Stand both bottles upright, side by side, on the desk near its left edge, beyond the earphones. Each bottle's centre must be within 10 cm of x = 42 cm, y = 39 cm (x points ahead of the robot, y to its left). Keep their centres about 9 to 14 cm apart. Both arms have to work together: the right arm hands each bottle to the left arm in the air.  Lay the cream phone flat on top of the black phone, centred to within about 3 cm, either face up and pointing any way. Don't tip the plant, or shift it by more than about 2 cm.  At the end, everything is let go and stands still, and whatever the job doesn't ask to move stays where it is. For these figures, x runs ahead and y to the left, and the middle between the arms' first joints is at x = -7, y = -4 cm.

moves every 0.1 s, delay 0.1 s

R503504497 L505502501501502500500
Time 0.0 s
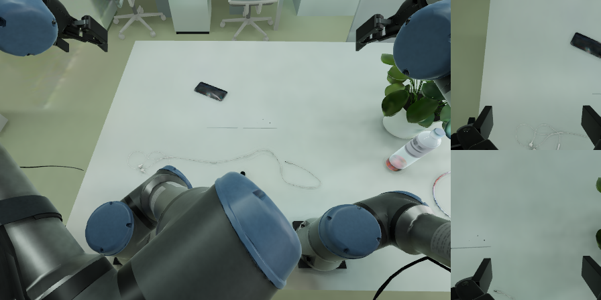C559 R585586367503587550600499495088 L412586370499587549600501499088

R507508494 L511505503502503500500
R517518486 L526511507504508500500
R524526481501499500500 L536516510506512500500
R533537472 L552523514509517499500
R538543468502498500500 L559527517510519498500
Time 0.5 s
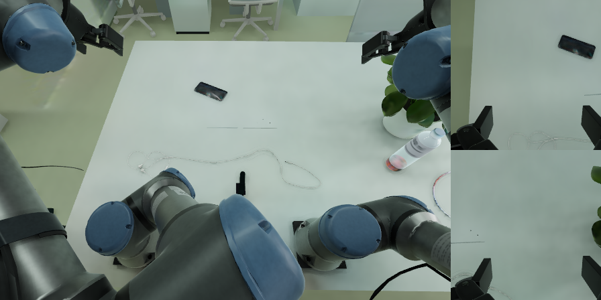C559 R593595360503587550600499496088 L424592373507583555599501486088

R542547465502499500500 L566529518511521497500
R542548465503499501500 L566529518510522497500
R542548465504500501500 L567530517510522496500
R542549465505500500500 L567530517510521495500
R542549465507502499500 L567530517510521494500
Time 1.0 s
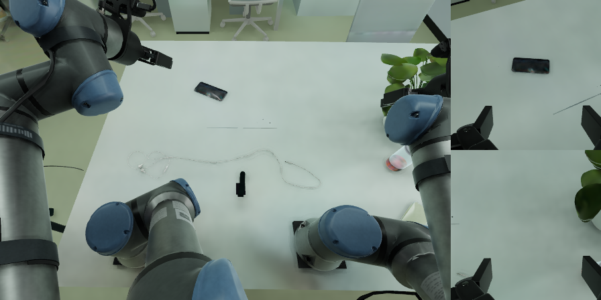C559 R612618344501584555600500497088 L455605381532572562589501453088

R542549466508503500500 L567530517509521494500
R541549469511505500500 L567531517508522493500
R539548472513505500500 L566531517508521493500
R534543478514506499500 L566530517508521492500
R531538483513507499500 L567530516507521492500
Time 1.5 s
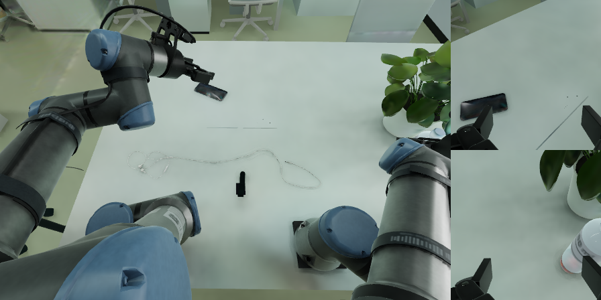C559 R630639330507573568600500490088 L486619389559559556568501427088

R526533489512507498500 L564529515506521491500
R524531490511506498500 L560528514505520491500
R521527492510505498500 L549522513504516493500
R520525493510506499500 L541518510503513494500
R519524495510506499500 L526511507502508496500
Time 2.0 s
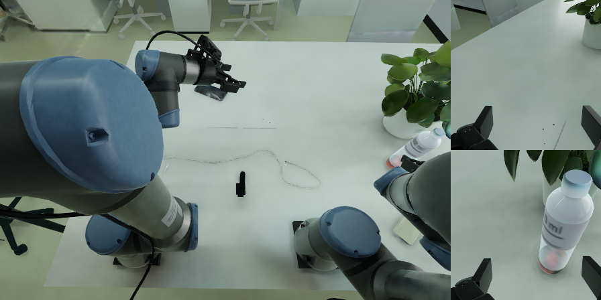C559 R640652326515560578598499481088 L509629394578547541546500411088

R518524495509506499500 L518508504501506497500
R518524495509505498500 L507503502
R518523495509506498500 L504501501
R515519497508505498500
R511513498505504499500
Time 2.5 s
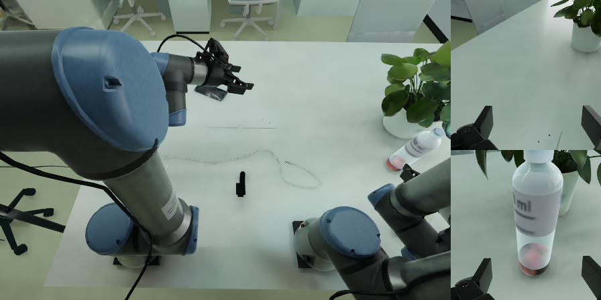C559 R649663323525546585596500471088 L515632396582544536540499408088

R506506499
R503502499
hold
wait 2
R500503505
R501505510
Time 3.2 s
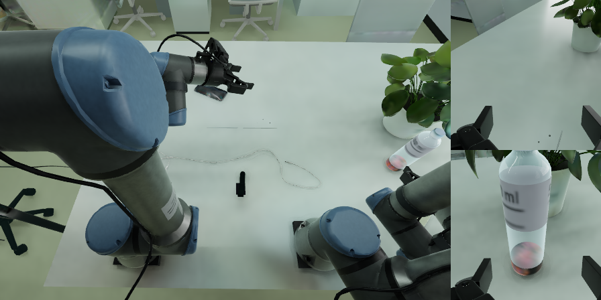C559 R651665323527544586595500470088 L515632396582544536540500408088

R502512522
R503516529
R504518533
R505516530
R506515528
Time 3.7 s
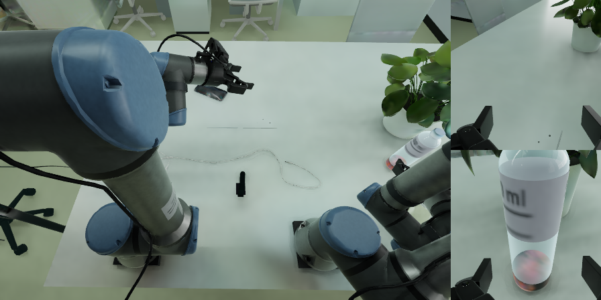C559 R652671335527544586595500470088 L515632396582544536540500408088

R507515527
R506511521
R504507515
R501503506501500500460
R501502503501500500460
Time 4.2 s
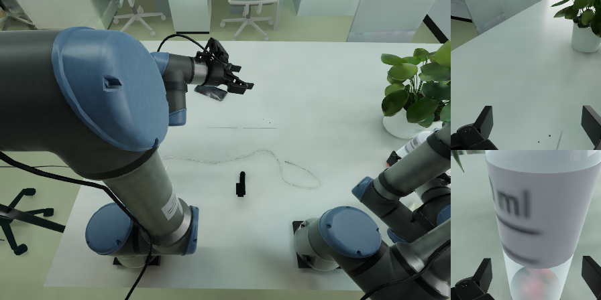C559 R655675343527544586595500470088 L515632396582544536540499408088

R500501500500500500460
R500500500500500500460
R500501500500500500460
R500501500500500500460
R500501500500500500460
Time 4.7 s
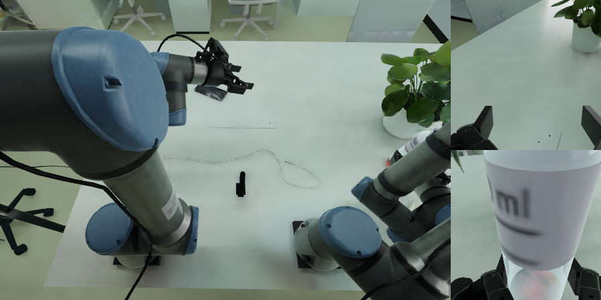C559 R655675344527543586595500470057 L515632396582544536540499408088

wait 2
R499494500
R499488500
R490474504500497500490
R481466508500495500490
R460465519500489500490
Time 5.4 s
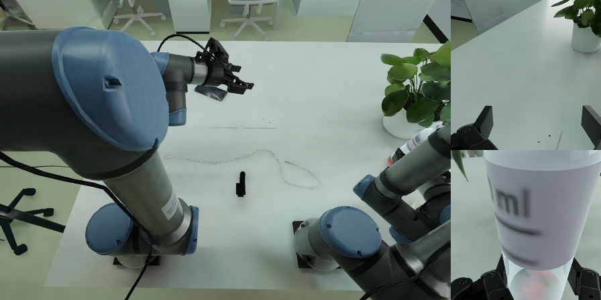C559 R652668345524544586596500473057 L515632396582544536540499408088

R447470526500485500490
R435479532500481500490
R433484533501479500490
R431491535500479500490
R431493535500479500490
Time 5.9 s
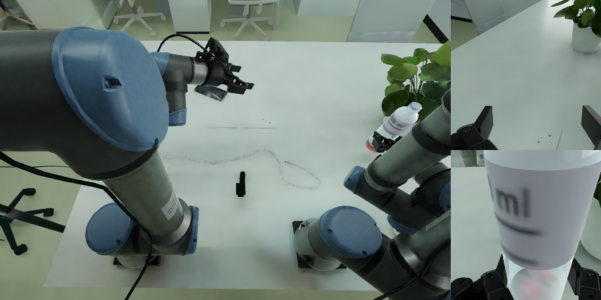C559 R624659359499544590600501501057 L515632396582544536540499408088

R430495534500480499490
R430496533501481500490
R430496533501482500490
R430497533501482500490
R430498533500482500490
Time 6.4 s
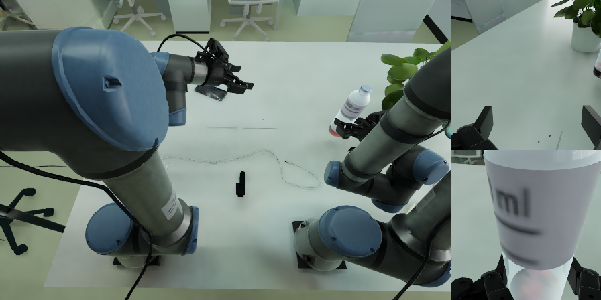C559 R592658375472544585595500531057 L515632396582544536540499408088

R429499532500483500490
R429499532500483500490
R430499532501483500490
R430499532500483500490
R429500531500483500490
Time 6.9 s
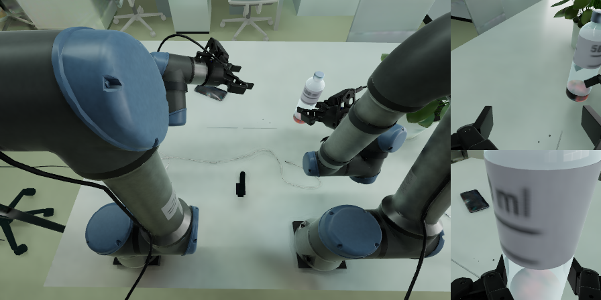C559 R561657390450544575583500555057 L515632396582544536540499408088

R432500530500484500490
R436500529501485500490
R446500524500487500490
R455500519500489500490
R471500512500493500490
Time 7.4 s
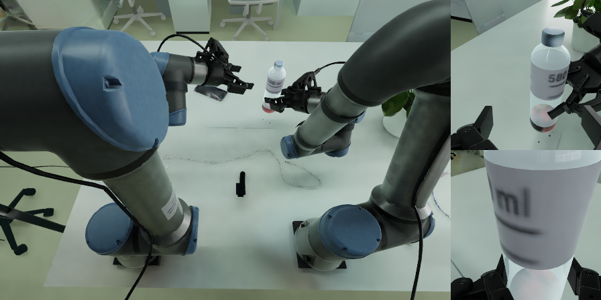C559 R534658402435544562569500573057 L515632396582544536540499408088

R480500508501496500490
R491500504
R496500502
hold
hold
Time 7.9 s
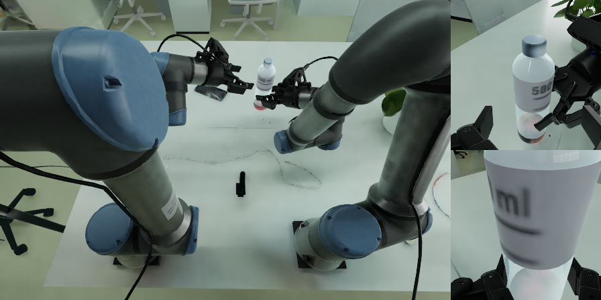C559 R529658405433544560566500575057 L515632396582544536540499408088

L504502502
L508505504
L518510509
L524514511
L528515513
L526515512
